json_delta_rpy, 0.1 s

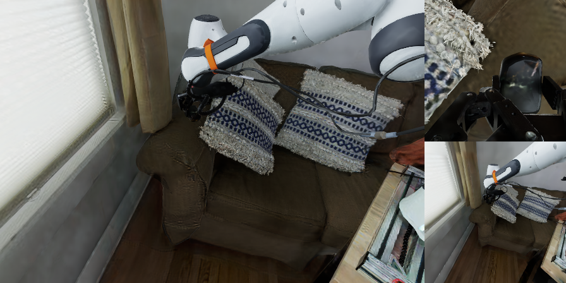R 741 218 511, 23 -6 -97, 26 97 0, 51. Camera 166 685 932, 56 -57 -60, -68 -73 6

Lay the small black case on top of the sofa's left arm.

{"arm": {"position": {"x": 6.2, "y": 7.6, "z": -6.3}, "grip": 0.12}}
